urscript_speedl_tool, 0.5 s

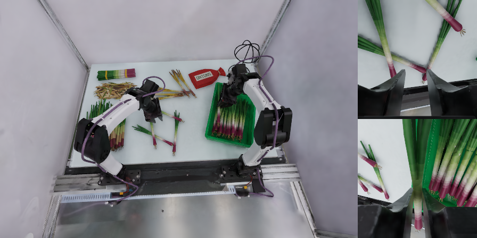R 209 830 507, -34 91 22, 91 38 -15, 13. L -116 845 431, 20 95 22, 95 -25 19, 34. Camera 963, -1 89 45, 100 1 0

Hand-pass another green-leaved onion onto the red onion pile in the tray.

speedl(in_tool([0.010, 0.079, 0.062, -0.46, -0.01, 0.05]), a=5) # right
rq_move(223) # right
speedl(in_tool([-0.006, -0.041, 0.064, 0.23, 0.00, -0.01]), a=5) # left
rq_move(156) # left
